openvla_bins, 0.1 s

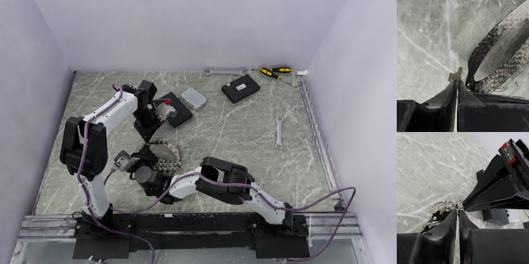R -209 62 976, -44 -72 53, 62 -68 -40, 3. L -196 26 999, 19 50 84, 60 62 -51, 3. Camera 957, 3 -51 -86

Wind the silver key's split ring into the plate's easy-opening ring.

128 128 128 128 128 128 0 127 128 127 133 133 124 0
